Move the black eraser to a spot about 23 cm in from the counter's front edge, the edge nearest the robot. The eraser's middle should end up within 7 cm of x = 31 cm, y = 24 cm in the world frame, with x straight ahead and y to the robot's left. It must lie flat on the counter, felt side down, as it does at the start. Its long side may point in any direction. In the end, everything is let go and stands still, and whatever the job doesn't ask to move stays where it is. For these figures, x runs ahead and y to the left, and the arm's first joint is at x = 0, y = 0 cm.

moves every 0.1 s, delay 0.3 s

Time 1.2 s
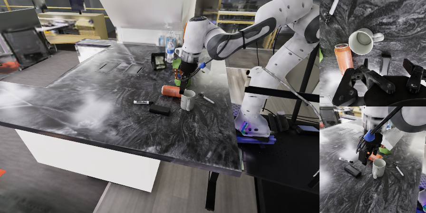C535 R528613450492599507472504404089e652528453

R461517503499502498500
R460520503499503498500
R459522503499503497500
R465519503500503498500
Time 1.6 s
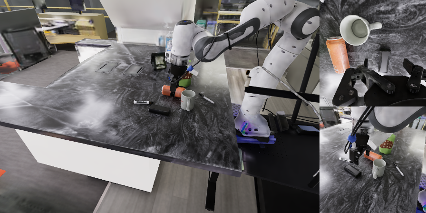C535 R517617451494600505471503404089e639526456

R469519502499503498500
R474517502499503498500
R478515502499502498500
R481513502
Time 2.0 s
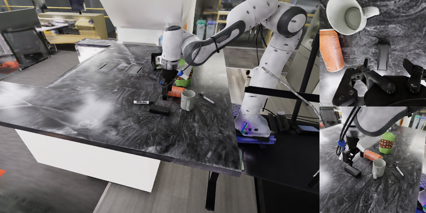C535 R507624451496600504469502405089e626527460

R484511502500502499500
R488507502
R490506503500502499500
R491506503
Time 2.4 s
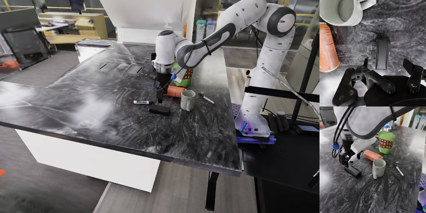C535 R503628451498600502469501405089e620528462

R491507503500503498500
R491508503500503498500
R492508503500503498500
R494505503
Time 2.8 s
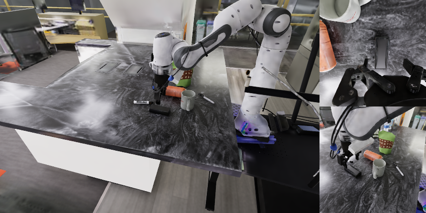C535 R501630451499600501468501405089e617529463

R496503503
R498500503
R499499503
R499499503
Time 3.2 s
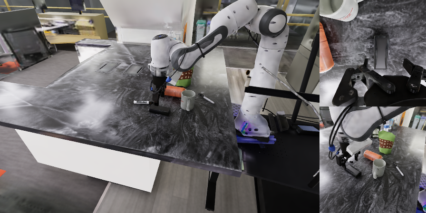C535 R499632451500600500467500406089e614530464

R500500504
R500500503
R501500502
hold
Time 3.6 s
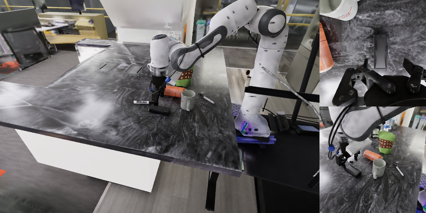C535 R498632452499600501466500406089e613530465

hold
hold
hold
hold
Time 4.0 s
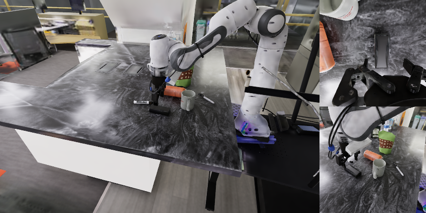C535 R499632452500600501465501406089e613530465

R501512501
R501524502
R501535503
R501542503
R501541502
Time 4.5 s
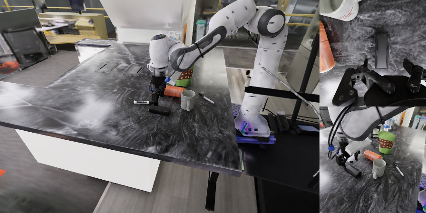C535 R499633452501600501465502406089e612531465

R501536501
R501526501
R501518501
R501510501500500503460
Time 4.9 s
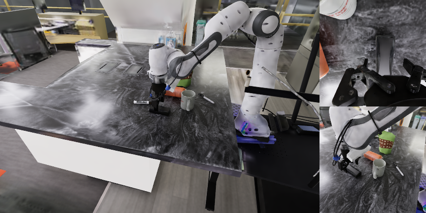C535 R499644453503600501466502406089e608532467

R501505502500500503460
R501503502500500503460
R502502502500500503460
R502503502501500502460
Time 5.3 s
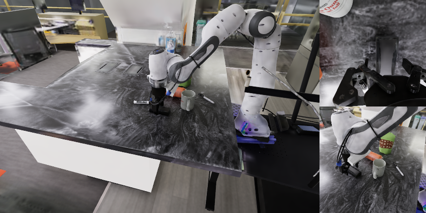C535 R499648452503600501466502406077e606533467

R502503502501500502460
R503502502501500502460
R503502502500500502460
R504502502500500501460
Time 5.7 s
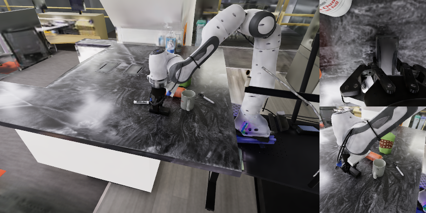C535 R498648452502600501466501406047e606533467

R504502502500500500460
R504502501
R503502500
R502502499
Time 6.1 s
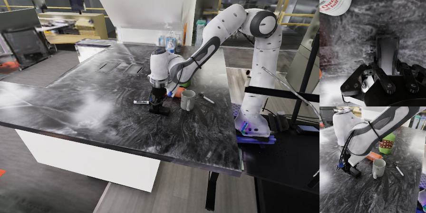C535 R498648453499600501465501406047e607533467

R501502498
R501491498
R501480498
R504470497
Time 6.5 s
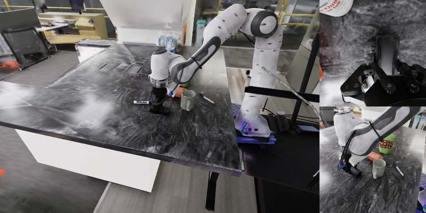C535 R499648453499600501465501406047e607532467

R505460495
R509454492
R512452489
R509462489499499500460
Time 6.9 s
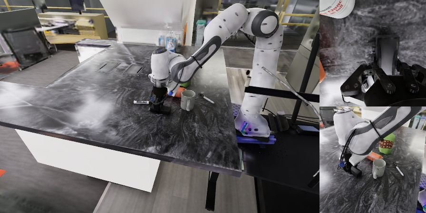C535 R500646454501600502465502406047e610532466

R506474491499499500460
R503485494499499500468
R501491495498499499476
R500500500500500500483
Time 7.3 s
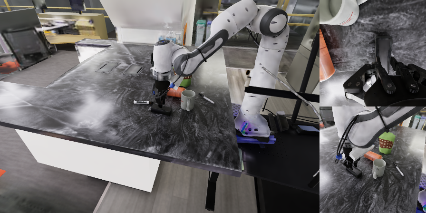C535 R503636452500600503464502407024e615530464

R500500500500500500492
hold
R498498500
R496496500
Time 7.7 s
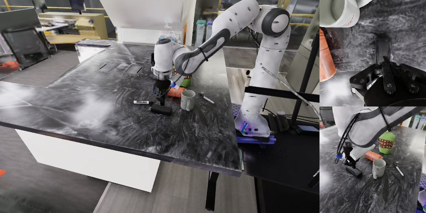C535 R504637452500600503464503407000e616529463

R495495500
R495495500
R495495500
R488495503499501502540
